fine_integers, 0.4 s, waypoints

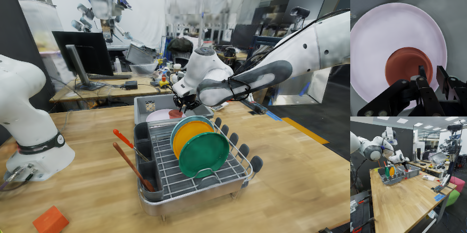R 794 353 113, 41 6 -91, -36 -91 -22, 22. Camera 180 578 496, 80 -24 -54, -28 -96 2
79412,35257,11315,-28769,6053,-5966,2199

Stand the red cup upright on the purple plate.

70063,31135,25995,-28801,6207,-5690,2244
